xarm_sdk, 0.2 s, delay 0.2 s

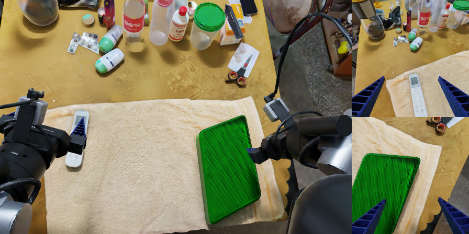R 300 -194 127, 31 11 -95, 46 -89 5, 103. L 347 316 191, 80 -22 -56, -28 -96 -2, 103. Camera 130 172 839, 31 -17 -94, -5 -99 17
right.set_servo_cartesian([300.3, -194.3, 127.3, 177.1, -18.7, 28.1])
right.set_gripper_position(850)
left.set_servo_cartesian([347.0, 316.4, 191.1, -177.7, -55.6, -18.3])
left.set_gripper_position(850)

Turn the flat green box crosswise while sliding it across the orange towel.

right.set_servo_cartesian([253.1, -189.9, 114.4, 178.1, -11.1, 32.0])
